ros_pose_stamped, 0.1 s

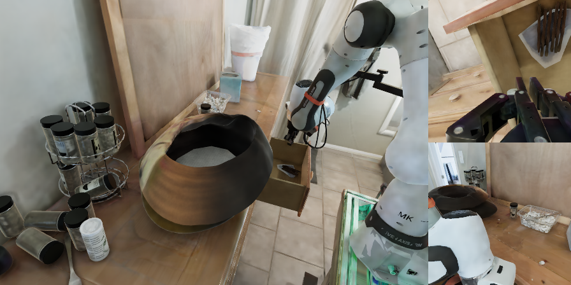R 354 -495 180, 0 -29 -96, 21 93 -29, 12. Camera 240 594 789, 37 -76 -53, -88 -48 6
pose: {position: {x: 0.3542, y: -0.4954, z: 0.1796}, orientation: {x: 0.105, y: 0.983, z: -0.148, w: 0.016}}
gripper: {position: 0.0119}

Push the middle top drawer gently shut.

pose: {position: {x: 0.2899, y: -0.4542, z: 0.2409}, orientation: {x: 0.047, y: 0.995, z: -0.091, w: 0.013}}
gripper: {position: 0.0127}
